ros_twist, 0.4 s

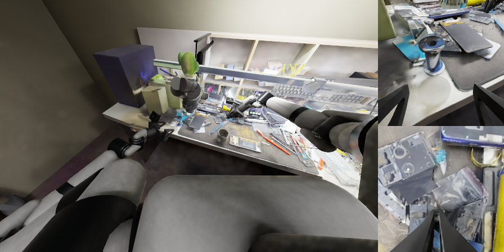R 606 -221 14, 13 49 -86, 97 -26 0, 5. L 465 168 56, 68 -66 -32, -70 -71 0, 73. Base. Camera 63 58 489, 69 -1 -72, 0 -100 2

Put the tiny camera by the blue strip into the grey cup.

right_twist: {linear: {x: 0.003, y: 0.003, z: 0.035}, angular: {x: 0.01, y: -0.02, z: 0.01}}
right_gripper: {position: 0.001}
left_twist: {linear: {x: 0.000, y: 0.000, z: 0.000}, angular: {x: 0.00, y: 0.00, z: 0.00}}
left_gripper: {position: 0.074}
cmd_vel: {linear: {x: 0.000, y: 0.000}, angular: {z: 0.000}}
